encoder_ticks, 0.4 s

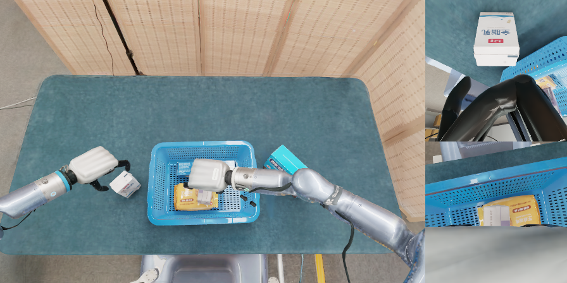R joints 57 -77 40 -84 -16 -25 -90, 361 -4 159, -34 5 -94, 13 99 0, 67, tips -23 85 127, -34 140 136, -34 78 85, -46 79 69, -62 78 62. L joints -25 -59 -35 -84 -27 -30 125, 384 268 150, -33 -37 -87, 75 -66 0, 70, tips 24 85 126, 39 143 134, 37 79 83, 48 81 66, 63 82 57. Camera 230 -16 856, 38 -1 -93, 3 -100 2
2700,1175,2504,1096,1865,1759,1019,67,-23,85,127,-34,140,136,-34,78,85,-46,79,69,-62,78,62,1768,1379,1651,1096,1738,1705,3473,70,24,85,126,39,143,134,37,79,83,48,81,66,63,82,57

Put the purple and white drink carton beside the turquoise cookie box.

2690,1148,2500,1113,1857,1760,1002,75,-23,86,127,-34,140,136,-34,78,85,-46,79,69,-62,78,62,1768,1379,1651,1096,1738,1705,3472,76,24,86,126,39,142,134,37,79,83,48,81,66,63,82,57
